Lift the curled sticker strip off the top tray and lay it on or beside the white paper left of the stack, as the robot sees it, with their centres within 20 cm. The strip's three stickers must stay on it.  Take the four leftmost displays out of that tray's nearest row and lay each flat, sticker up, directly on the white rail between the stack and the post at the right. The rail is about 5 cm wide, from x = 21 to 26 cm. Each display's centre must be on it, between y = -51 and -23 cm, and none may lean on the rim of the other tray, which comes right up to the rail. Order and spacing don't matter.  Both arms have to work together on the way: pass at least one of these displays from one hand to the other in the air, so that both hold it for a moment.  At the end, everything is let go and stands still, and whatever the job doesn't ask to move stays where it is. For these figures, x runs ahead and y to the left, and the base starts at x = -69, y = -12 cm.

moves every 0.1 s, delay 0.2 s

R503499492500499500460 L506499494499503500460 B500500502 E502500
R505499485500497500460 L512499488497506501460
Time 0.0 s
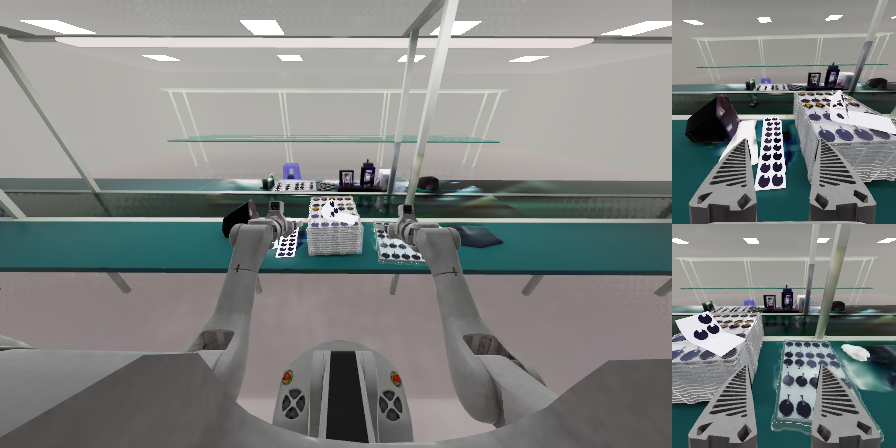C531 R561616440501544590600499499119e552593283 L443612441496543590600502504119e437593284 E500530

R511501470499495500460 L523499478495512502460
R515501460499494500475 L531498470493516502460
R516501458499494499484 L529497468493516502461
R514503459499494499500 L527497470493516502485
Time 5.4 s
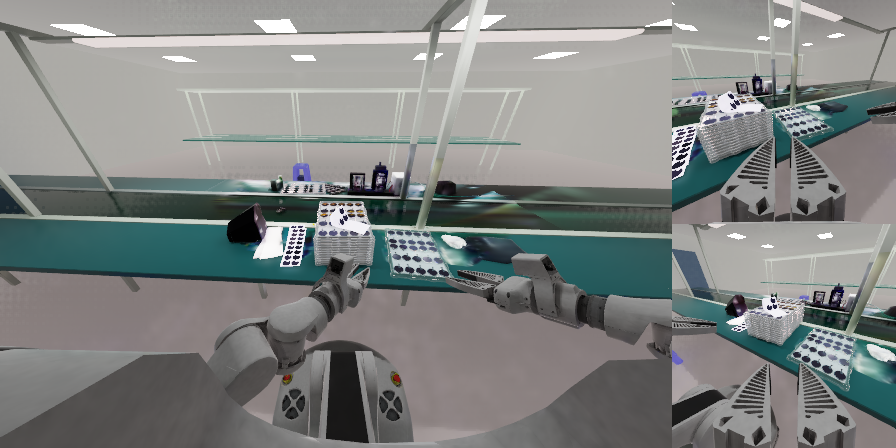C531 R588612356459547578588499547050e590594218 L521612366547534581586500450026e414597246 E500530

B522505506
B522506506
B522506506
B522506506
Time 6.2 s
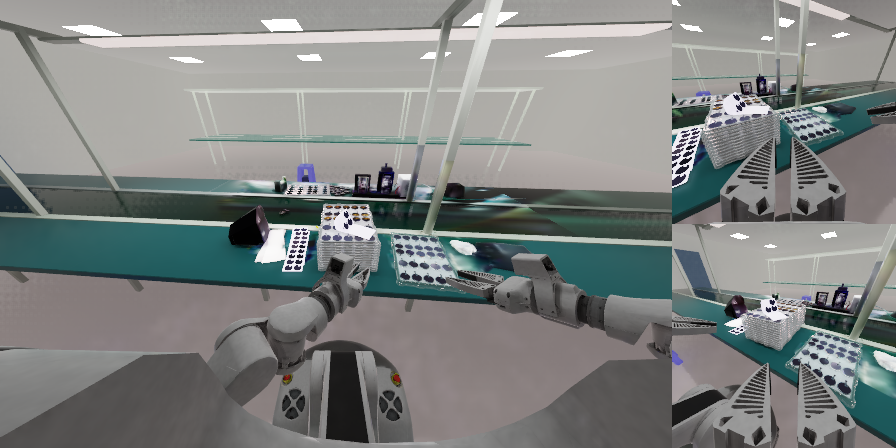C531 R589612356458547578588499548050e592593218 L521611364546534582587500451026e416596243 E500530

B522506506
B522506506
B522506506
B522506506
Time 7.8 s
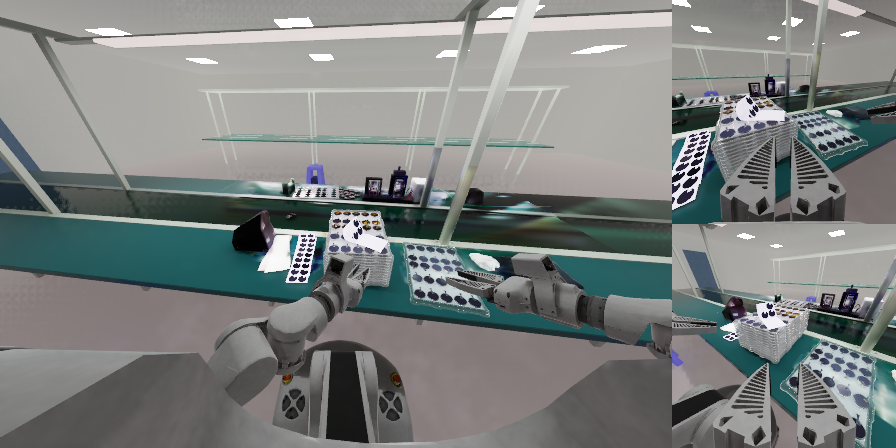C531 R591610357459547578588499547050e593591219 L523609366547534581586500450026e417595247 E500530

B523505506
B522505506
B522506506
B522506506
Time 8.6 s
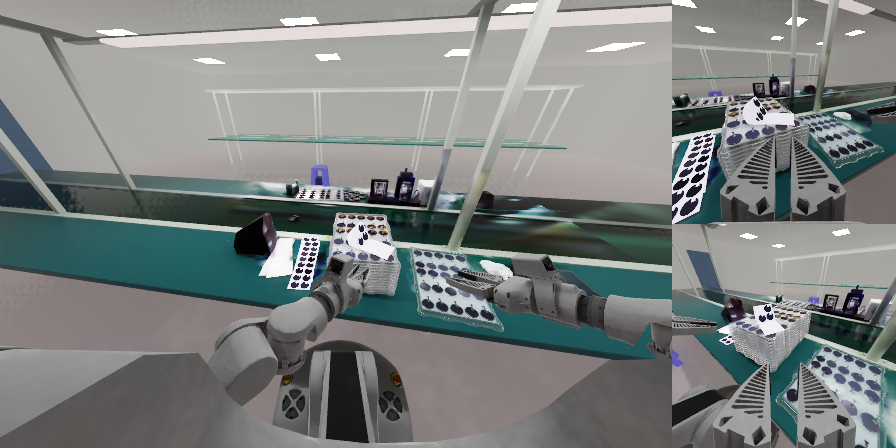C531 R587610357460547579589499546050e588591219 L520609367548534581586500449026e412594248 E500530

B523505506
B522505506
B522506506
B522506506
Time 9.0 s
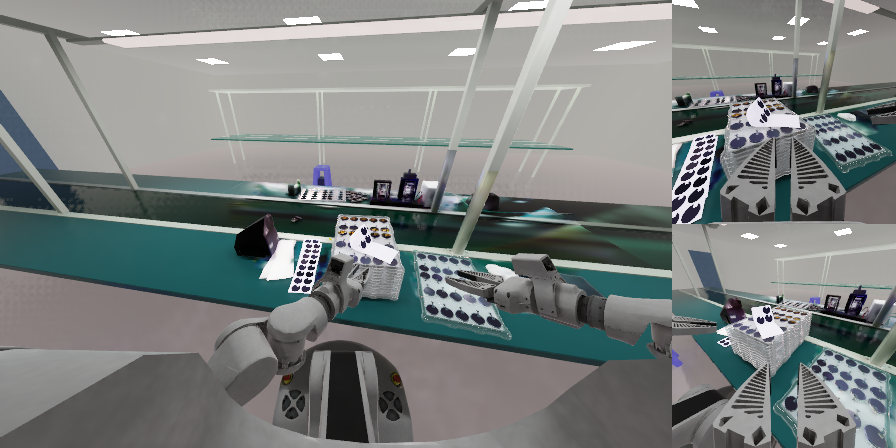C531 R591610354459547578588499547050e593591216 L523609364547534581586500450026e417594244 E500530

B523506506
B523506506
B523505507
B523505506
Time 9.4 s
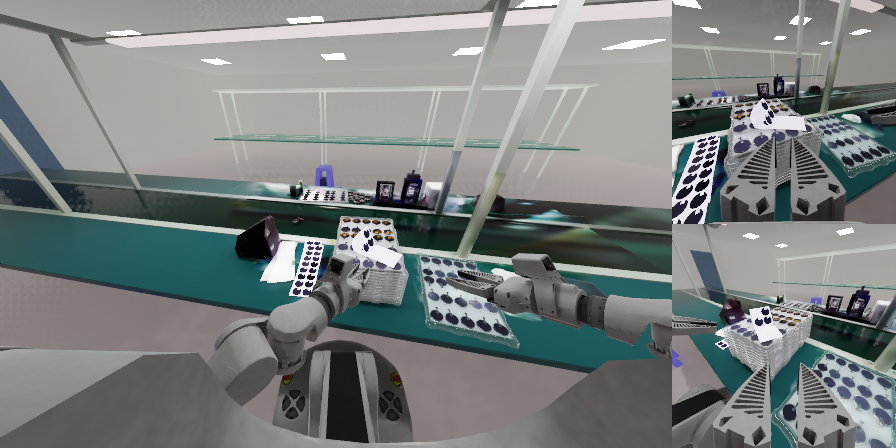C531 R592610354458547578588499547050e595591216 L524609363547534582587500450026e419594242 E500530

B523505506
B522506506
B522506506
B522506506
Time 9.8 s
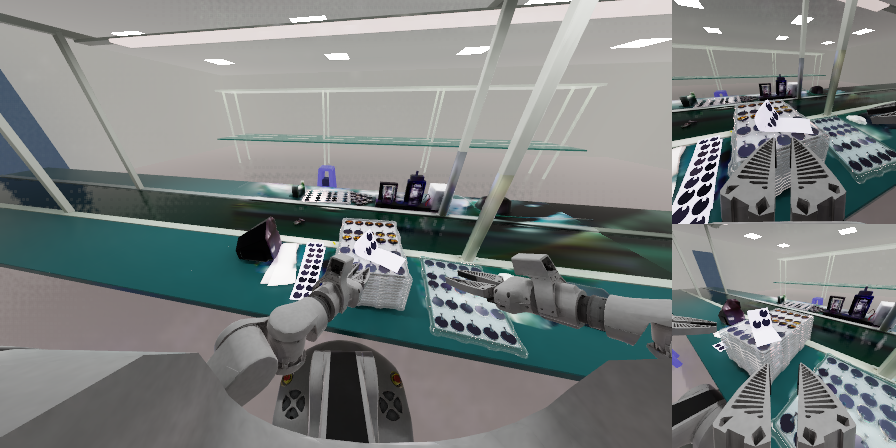C530 R590611358459547578588499547050e592592220 L522610367547534581586500450026e416595247 E500530

B523506506
B523505506
B523505506
B523505506
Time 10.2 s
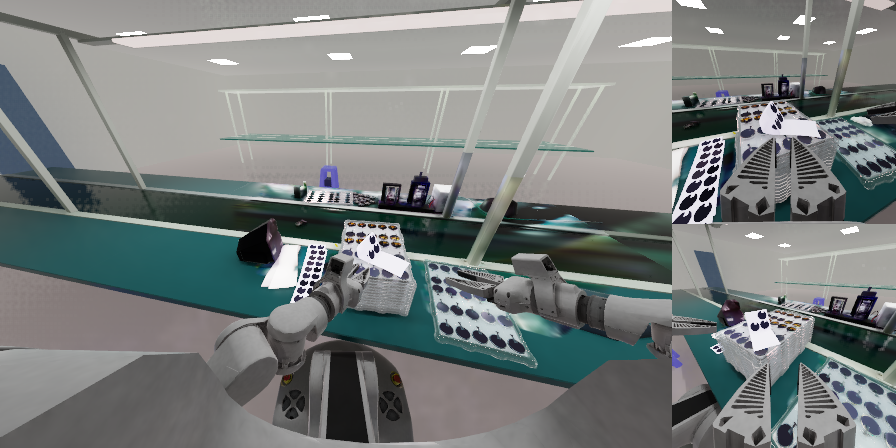C531 R591608355459547578588499547050e593589217 L524607364547534581586500450026e417592244 E500530

B523505506
B523506507
B523506506
B522506506
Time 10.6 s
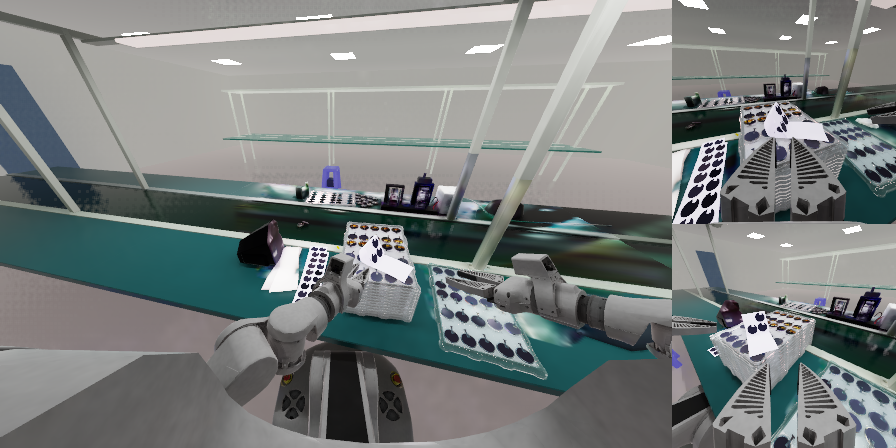C530 R590608357459547578588499547050e592589219 L522607367547534581586500450026e416592247 E500530

B522506506
B522505506
B518504505
B513503503
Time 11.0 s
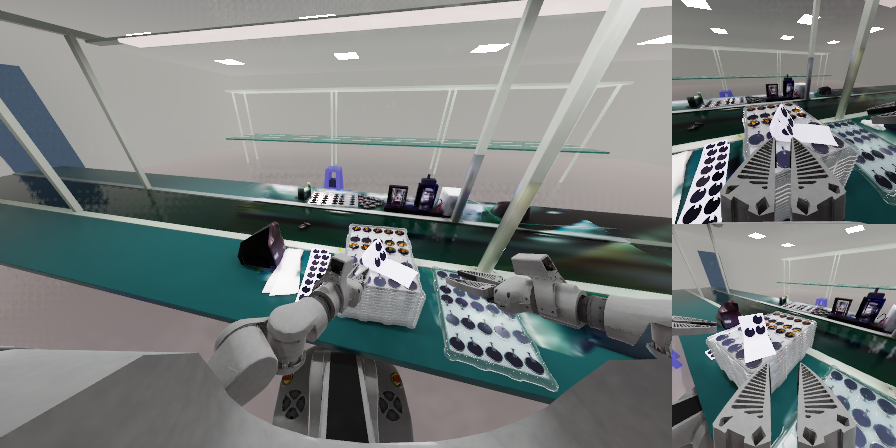C531 R589611355460547579589499546050e590592217 L522610365548534581586500449026e415595246 E500530

B508503501
B505502500
hold
hold
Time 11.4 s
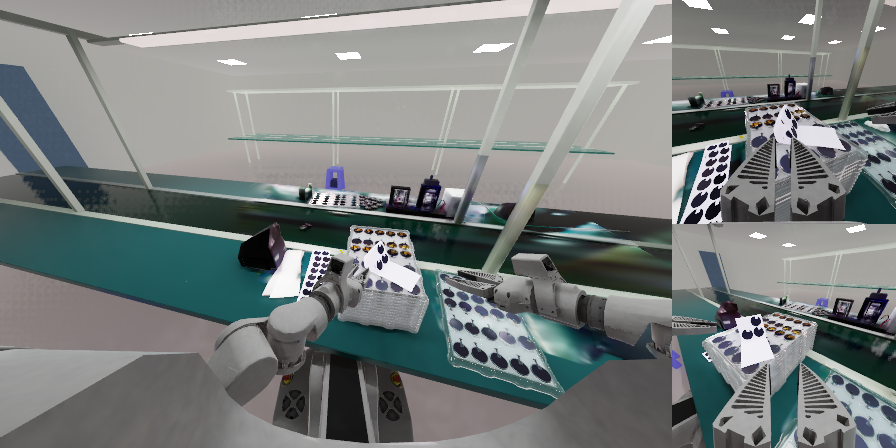C531 R589611354459547578589499546050e590593216 L521611364548534581586500449026e414596244 E500530

hold
L500501508
L499503516
L500503524
L501503528
L503502525
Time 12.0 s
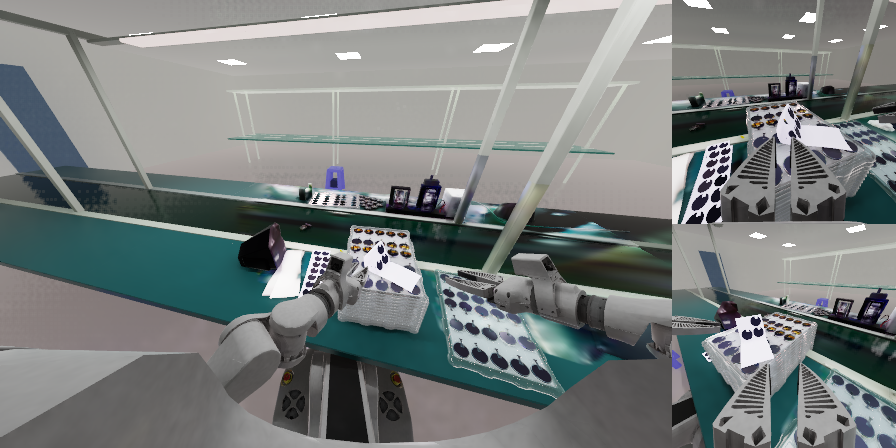C531 R589611354459547578589499546050e590593216 L521612368547534581586501450026e415596247 E500530

L506502520
L509502516
L511503515
L511502516
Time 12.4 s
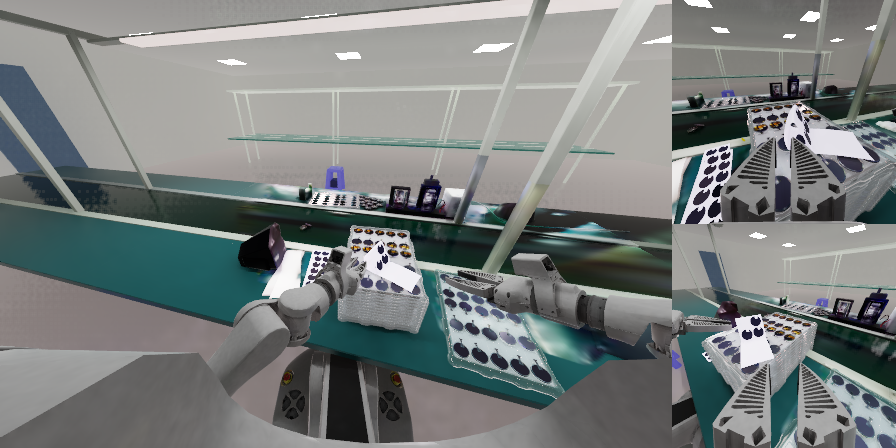C531 R589611354459547578589499546050e590593216 L521615376547534581587501450026e417597253 E500530

L510502516
L509501515
L508501513
L505499507500501500475
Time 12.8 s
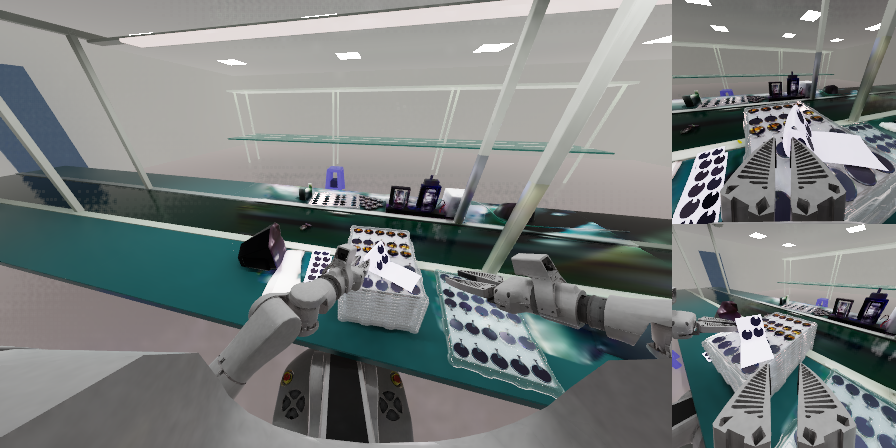C531 R589611354459547578589499546050e590593216 L525617382547534581586500450026e420598258 E500530

L503497503500501500475
L502498501500500500494
hold
hold
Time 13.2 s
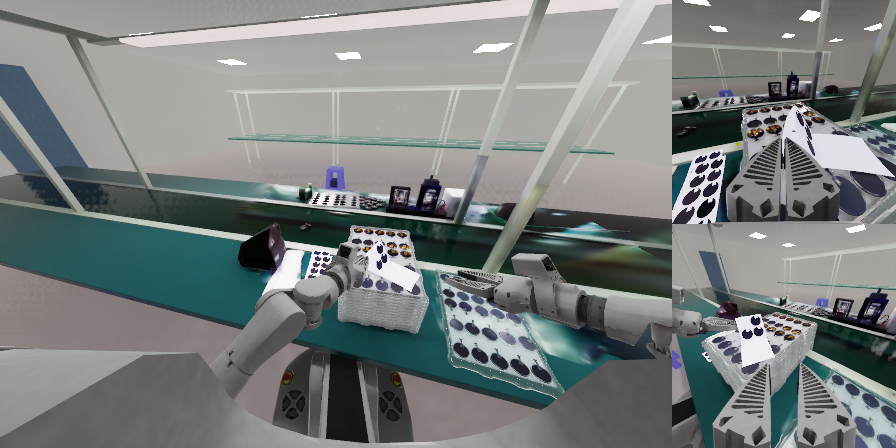C531 R589611354459547578589499546050e590593216 L527617384548534581586500449004e422598261 E500530

hold
L500493500
L500486500
L500477501
L500472501
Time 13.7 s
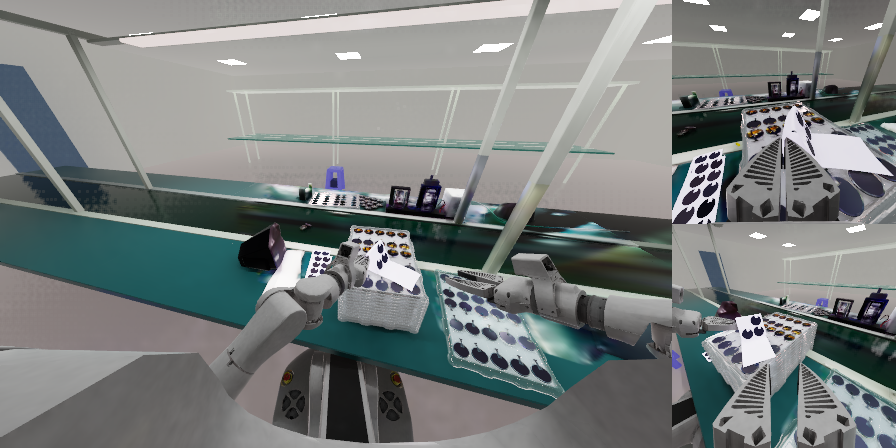C531 R589611354459547578589499546050e590593216 L527616384547535581586501449004e423598261 E500530

L500476500
L501482500
L501490500
L500495501
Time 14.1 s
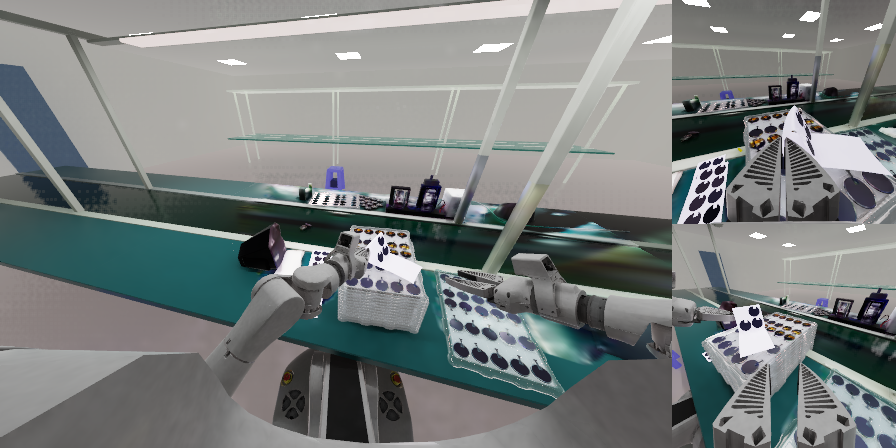C531 R589611354459547578589499546050e590593216 L527608384547535581586501449004e424598263 E500530

L500498500
hold
hold
hold
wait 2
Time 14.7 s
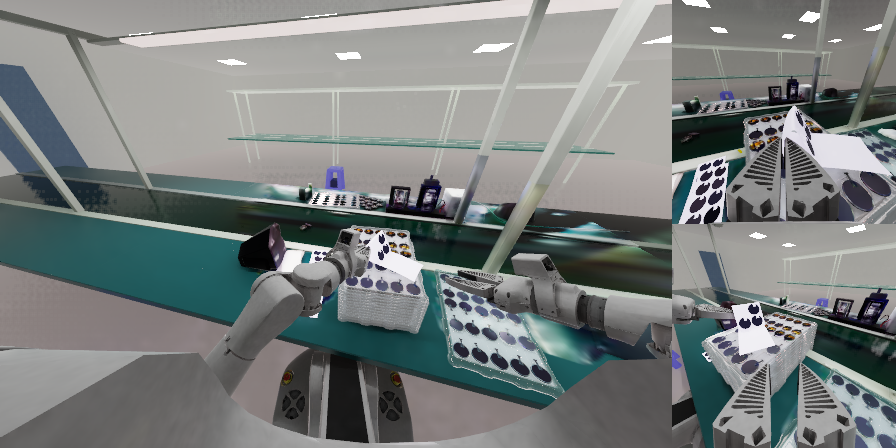C531 R589611354459547578589499546050e590593216 L527606384547534581586501449004e424598264 E500530

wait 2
L490499501
L481500501500499500498
L464502500500497500498
L452502499500496500498
L441504499500495500498
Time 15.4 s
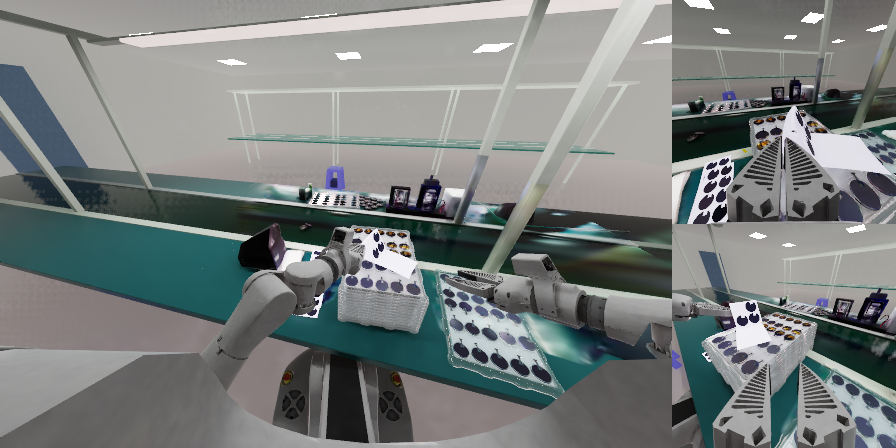C531 R589611354459547578589499546050e590593216 L520605386546534582587500451004e421597261 E500530

L437505498499494500498
L435506498499494500498
L437505497499495500498
L435505497499495501497
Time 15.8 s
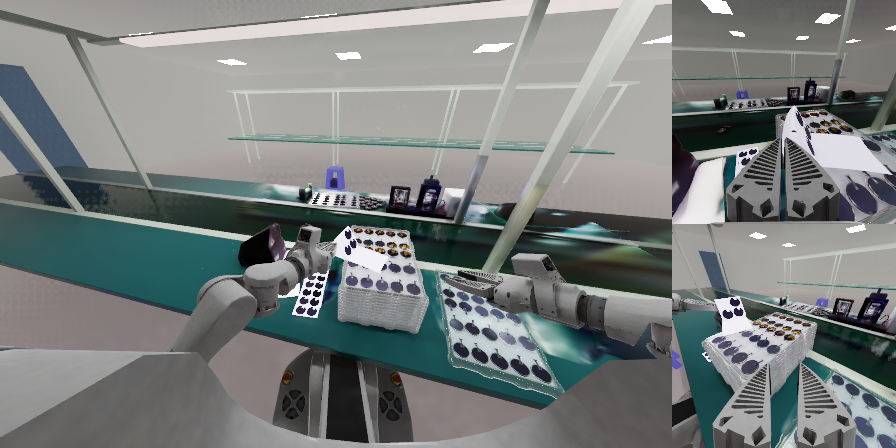C531 R589611354459547578589499546050e590593216 L494605388538533586591500460004e411594250 E500530

L435505498499494500498
L436505499500494500498e491490470
L435507499499494500498e494491473
L433508500499494500498
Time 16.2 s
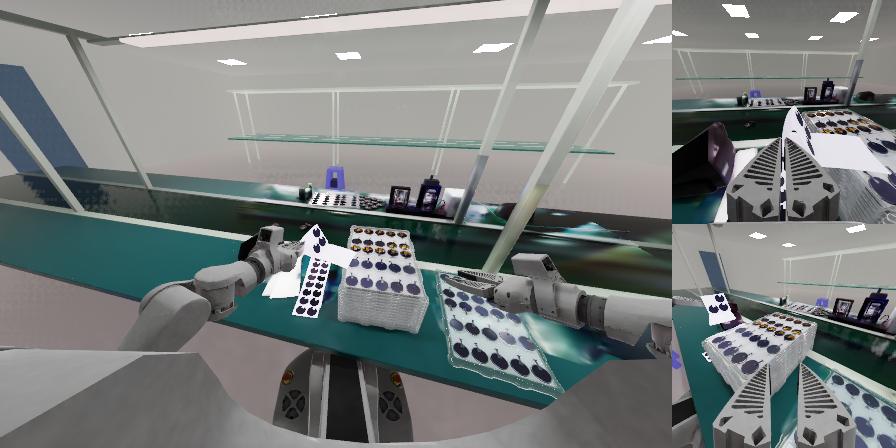C531 R589611354459547578589499546050e590593216 L467604389530533589595500468004e403589238 E500530

L434509500499494500498
L436516500499494500498
L437522501499495500498
L445537501499496500498
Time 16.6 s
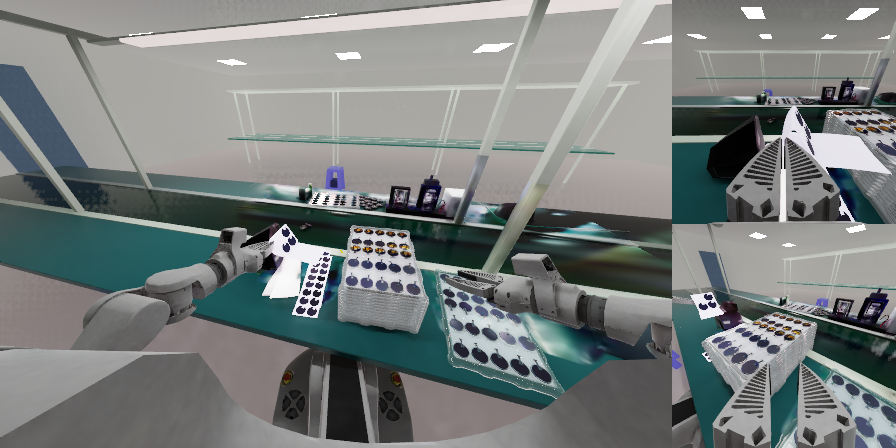C531 R589611354459547578589499546050e590593216 L438606390521533592597500477004e401585230 E500530

L451549502500496500498e505503495
L468561501e510509501
L484567501
L492559502
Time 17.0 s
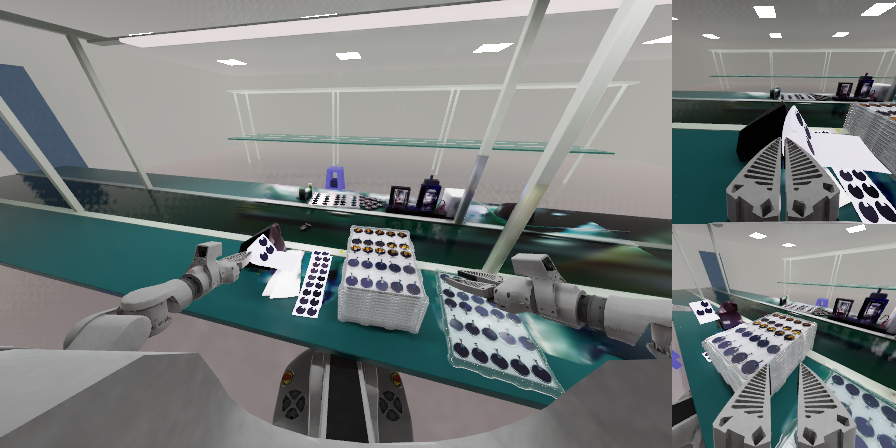C531 R589611354459547578589499546050e590593216 L417621391516533593599500483004e400584227 E500530

L493550502
L496536502
L498526501
L501520501
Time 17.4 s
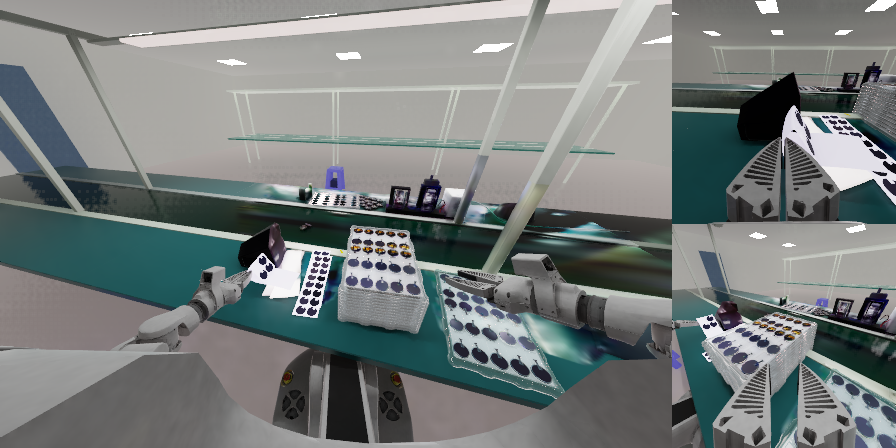C531 R589611354459547578589499546050e590593216 L413644392516534593599499484004e404588230 E500530

L502519500
L502517500
L502516500
L503509501
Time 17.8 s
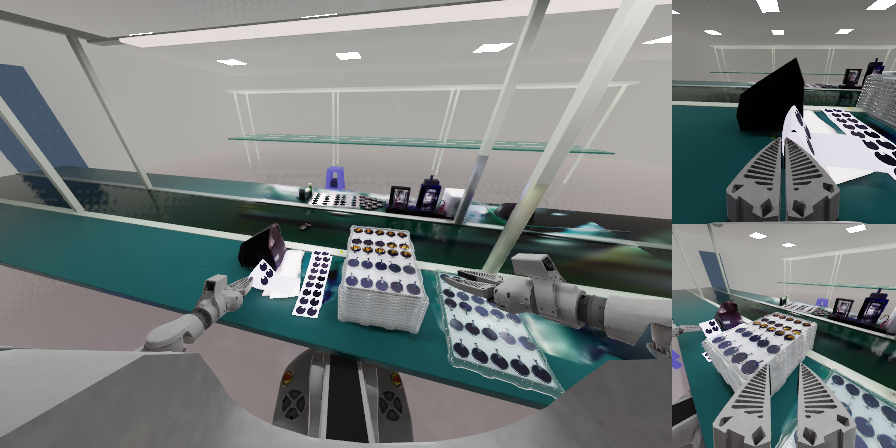C531 R589611354459547578589499546050e590593216 L412652392515533593599499484004e406590233 E500530

L503503500
L504501500
L504501500
L504501500
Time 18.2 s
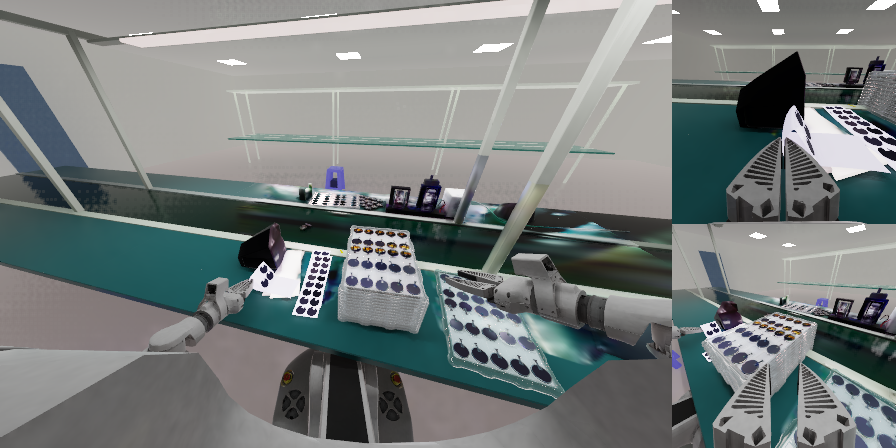C531 R589611354459547578589499546050e590593216 L412655392515533593599499484004e406590234 E500530

L503502500
L502501500
hold
hold
hold
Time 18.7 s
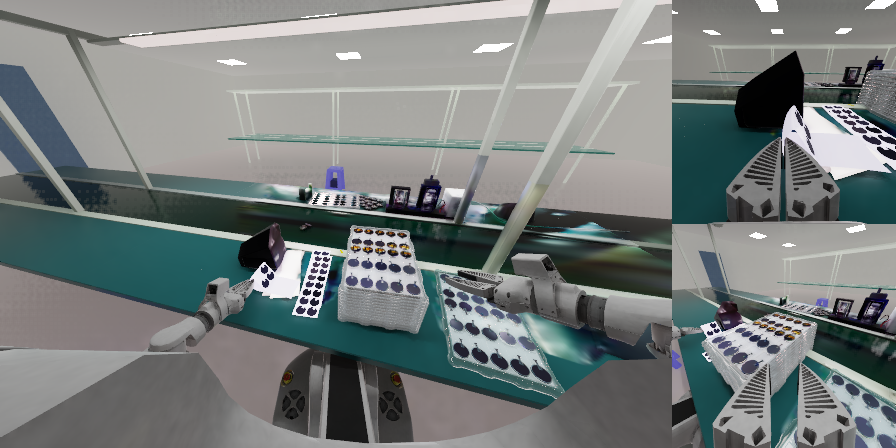C531 R589611354459547578589499546050e590593216 L413655392516533593599499484004e406590235 E500530

hold
hold
L500500499500500500522
L500500499500500500522
L500500500500500500516
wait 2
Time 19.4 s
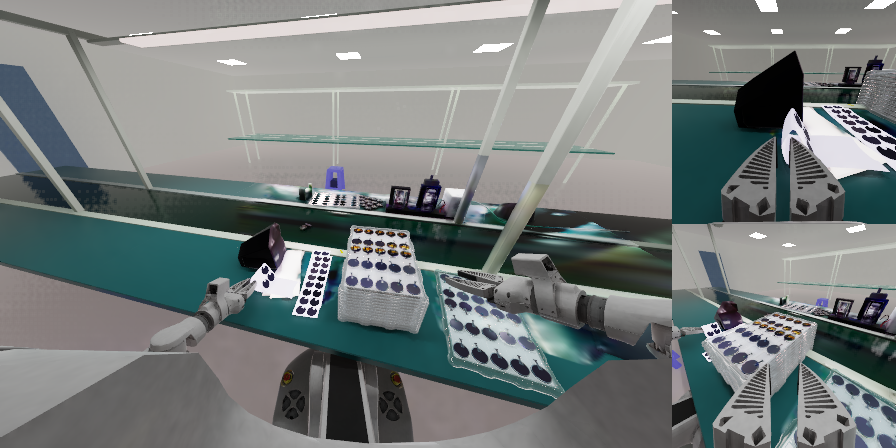C531 R589611354459547578589499546050e590593216 L413655392516533593599499483023e406590234 E500530

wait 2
L499497491
L498494483
L495490473
L496488466499500500500
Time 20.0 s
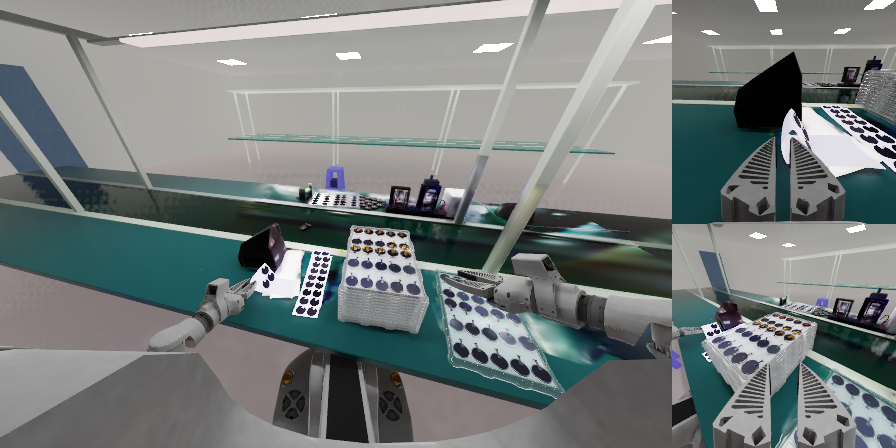C531 R589611354459547578589499546050e590593216 L413654390516533593599500483024e406590232 E500530

L512485472494505503522
L528481482490510506522
L538474492489514508512
L544471495488516509500
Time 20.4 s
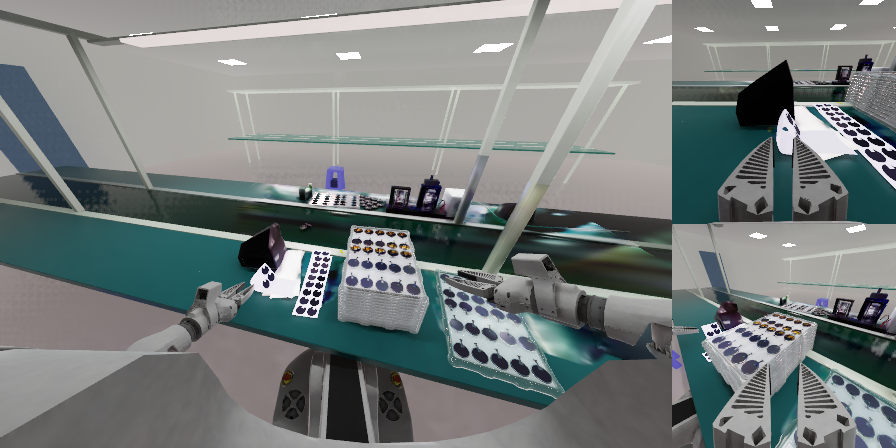C531 R589611354459547578589499546050e590593216 L416648380519538591598502478038e403584223 E500530

L548469496487517509500
L549466498487517510500
L545466500488516510500
L543468500489516509500
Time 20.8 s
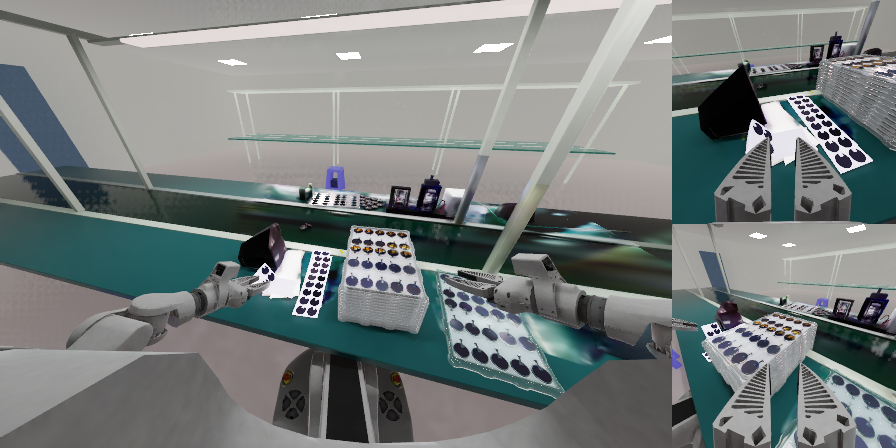C531 R589611354459547578589499546050e590593216 L434638377532556576590508457045e392575230 E500530

L537469502490514509500
L534468503491513508500
L529468505493512507500
L525469507495510507500
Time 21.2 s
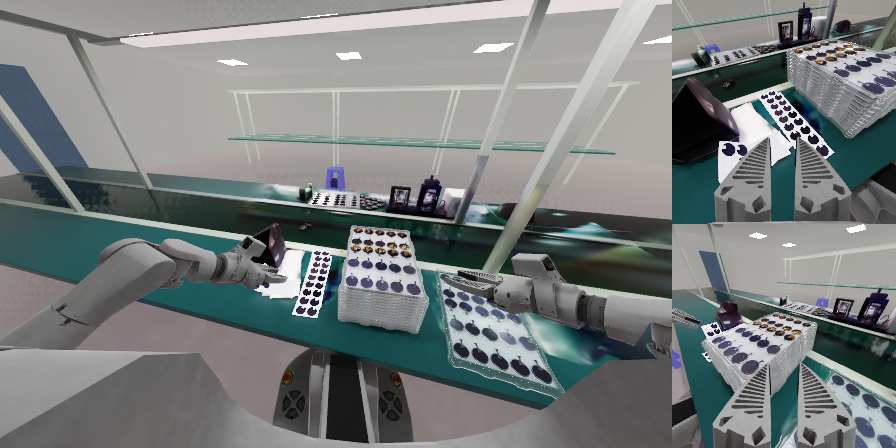C531 R589611354459547578589499546050e590593216 L453629375540572557577508437045e385566253 E500530

L523471507495509506500
L523471506495509505500e499454551
L519472507496507505500e498445544
L508470515499505506500
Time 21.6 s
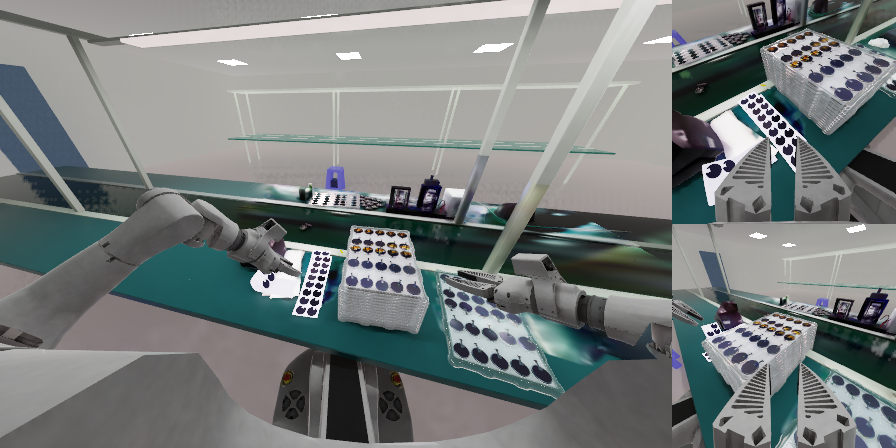C531 R589611354459547578589499546050e590593216 L466622372542581541565505424045e385556274 E500530

L511471514499505505500
L515474509497506504500
L517474511499505503500
L523475509499504501500
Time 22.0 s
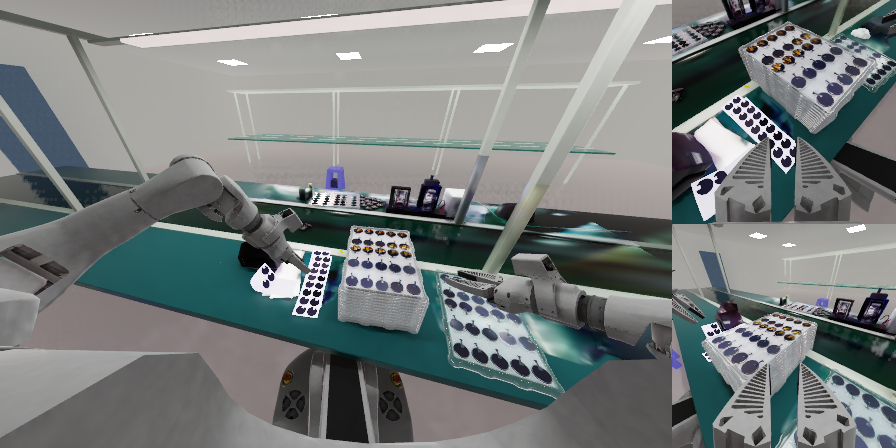C531 R589611354459547578589499546050e590593216 L474617372540587530556503417045e387539290 E500530

L529484504e514477524
L533487504501501499500
L536493503502499497500
L539503496502497496500e510508511
